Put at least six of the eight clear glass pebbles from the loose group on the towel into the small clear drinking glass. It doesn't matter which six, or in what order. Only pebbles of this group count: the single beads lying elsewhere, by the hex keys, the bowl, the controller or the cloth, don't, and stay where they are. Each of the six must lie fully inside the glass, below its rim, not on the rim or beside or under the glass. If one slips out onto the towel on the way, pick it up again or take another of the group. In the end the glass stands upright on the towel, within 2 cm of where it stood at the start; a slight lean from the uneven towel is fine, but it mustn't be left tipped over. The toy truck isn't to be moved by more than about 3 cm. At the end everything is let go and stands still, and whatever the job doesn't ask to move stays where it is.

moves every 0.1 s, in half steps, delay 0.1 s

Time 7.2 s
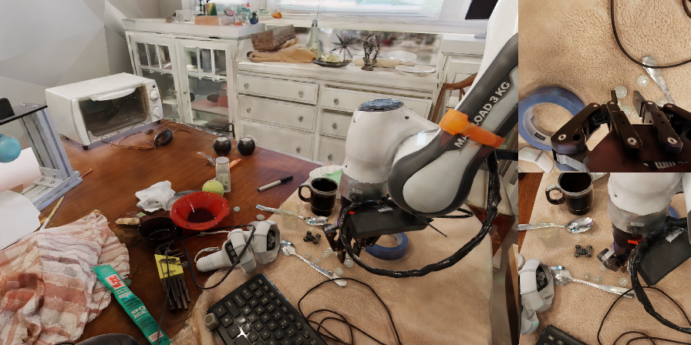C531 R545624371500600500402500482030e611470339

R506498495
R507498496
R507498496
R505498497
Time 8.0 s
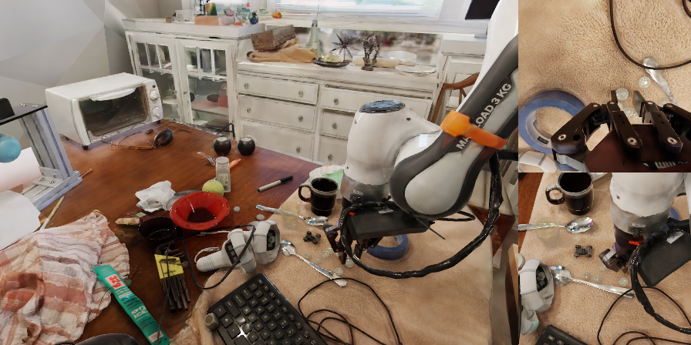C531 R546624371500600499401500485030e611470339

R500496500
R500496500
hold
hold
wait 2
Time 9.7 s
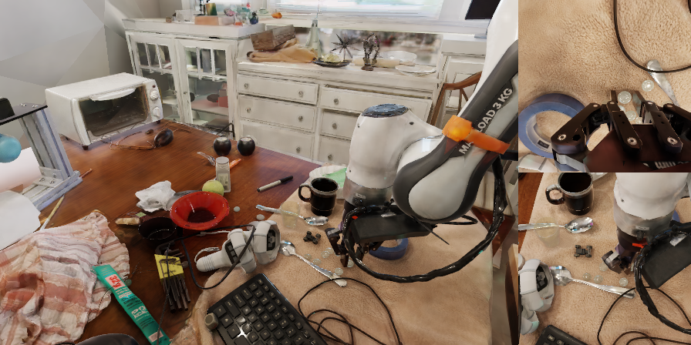C531 R547626370500600500401500484030e610470339

R494524505500502500491
R492520506500502500491
R492518506500502500472
R492518506500502500479
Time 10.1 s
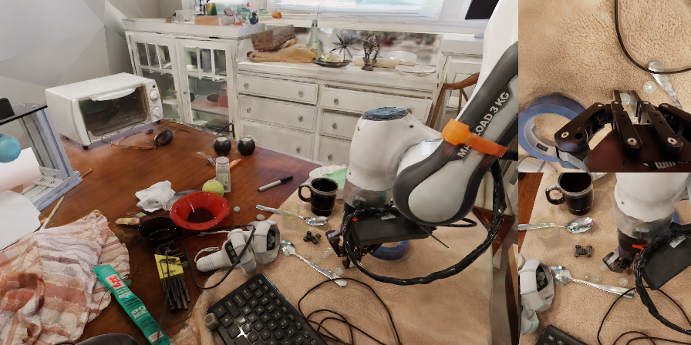C531 R547627370500600500401500484020e609471340

R493518504500502500481
R493518504501500498481
R497498503501500498481
R500476500
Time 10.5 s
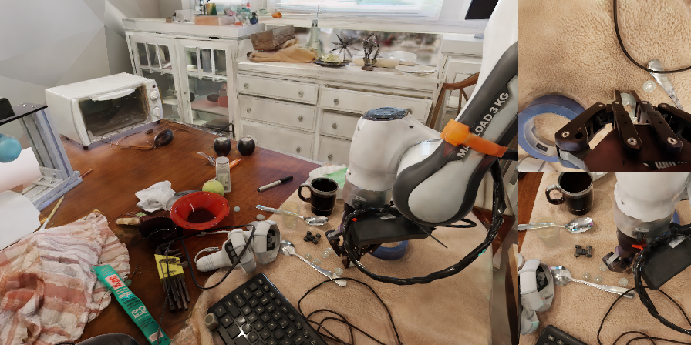C531 R547627370499600500401499485018e609471340

R494450505499506498490
R491422510499510498490
R473400529499518498490
R457386546498524499490
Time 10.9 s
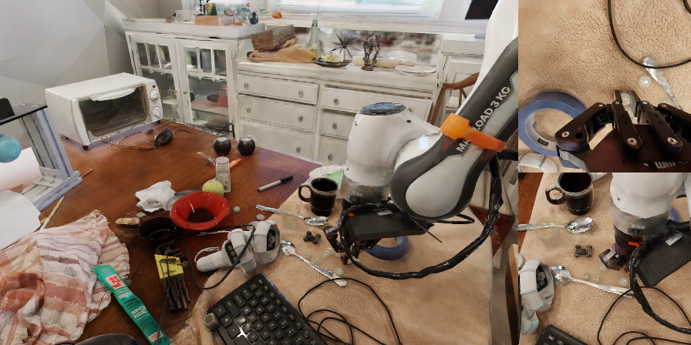C531 R546625371500600500401500487018e610470339

R448398557498526499490
R443418560496526499490
R447444553496522499490
R443464552494522498490
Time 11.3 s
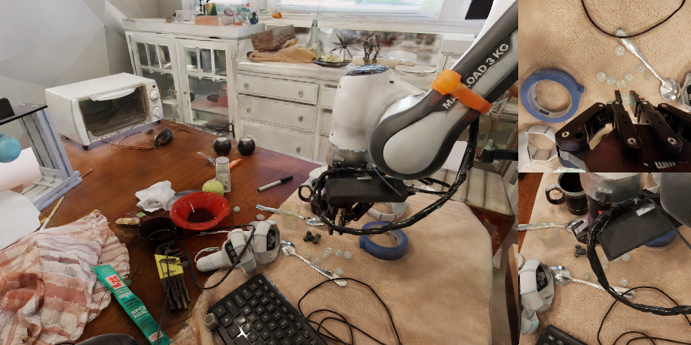C531 R537610381499600502400499499018e614468337

R438480555494522498490
R438488555492522498490
R435498558493522496490
R438502555493520496490
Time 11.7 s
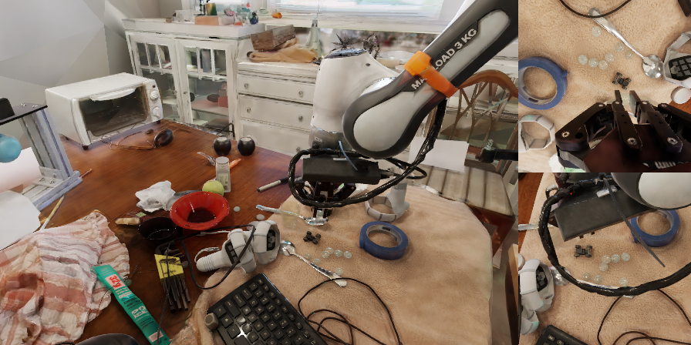C531 R529607390499600503400498509018e611470340

R442504549492518498490
R448504541492516498490
R457504533492512498490
R465504525492510498490
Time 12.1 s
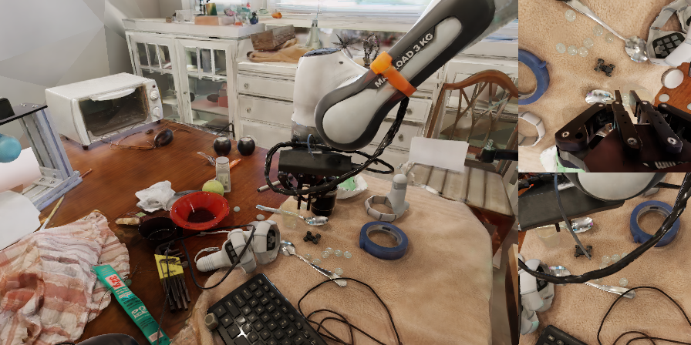C531 R522608398499600503402499517018e605474344

R472502519492508500490
R475500514492508500490
R480498511492506500490
R481496507492506498490
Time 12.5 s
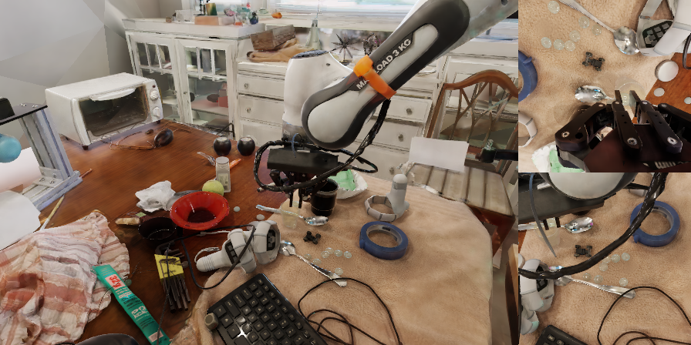C531 R518609401499600503402499520018e601477346

R481496507492506498490
R482496505492506500490
R487494502494506500490
R492494500494504500490
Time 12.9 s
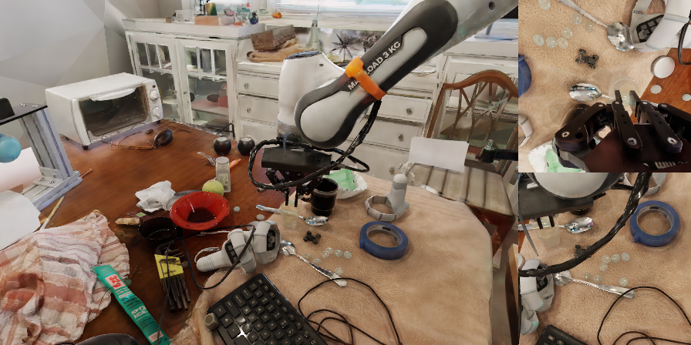C531 R516610403500600503402499522018e599479347

R495492494492502500490
R495492494492502500490
R496490493492502500490
R496490493492502500490
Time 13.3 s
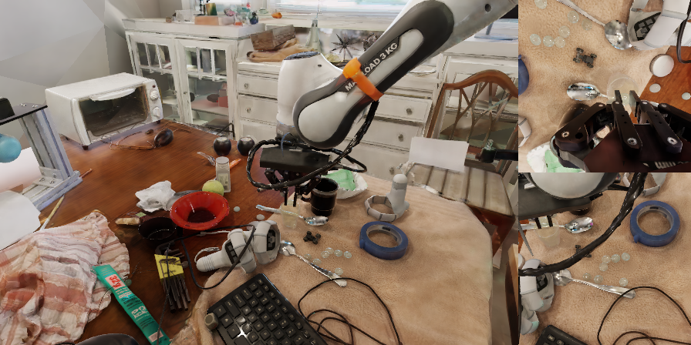C531 R515610404500600503403499523018e599480348

R496492493
R497494495
R499498496
hold
